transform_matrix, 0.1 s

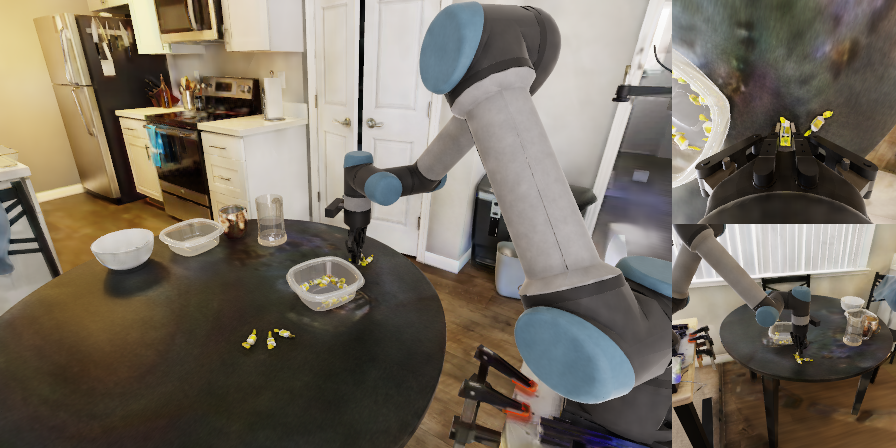R 611 -215 31, 1 0 -100, 23 -97 0, 12. Camera 129 582 551, 52 -75 -41, -82 -57 -1
matrix: 0.973 0.229 0.008 0.611 0.229 -0.973 -0.001 -0.215 0.008 0.003 -1.000 0.031; gripper: 0.012

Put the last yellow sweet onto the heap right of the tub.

matrix: 0.973 0.229 0.001 0.609 0.229 -0.973 0.003 -0.214 0.002 -0.002 -1.000 0.026; gripper: 0.026
